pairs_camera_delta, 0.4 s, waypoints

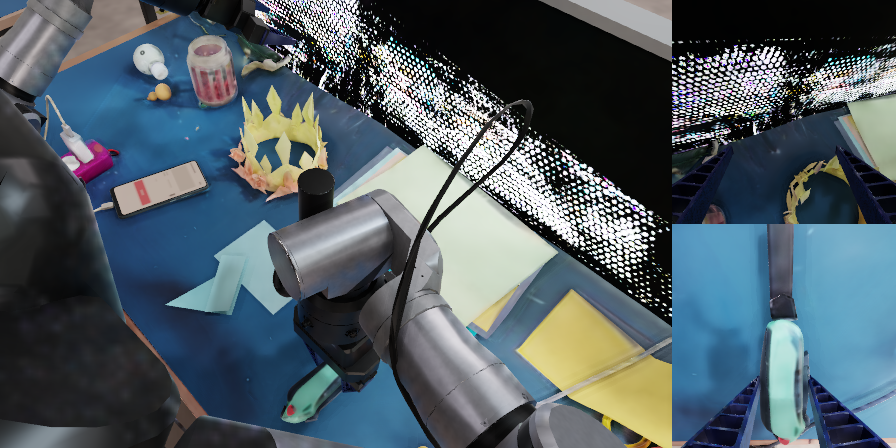R -3 198 699, 0 60 80, 70 57 -43, 47. L -96 -329 864, 74 4 67, 46 70 -55, 103. Camera 720, 0 -60 -80

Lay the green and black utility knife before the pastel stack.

R: position x=+12 y=+10 z=+9 rotation rx=+0.1 ry=+1.9 rz=+2.5 grip=-27
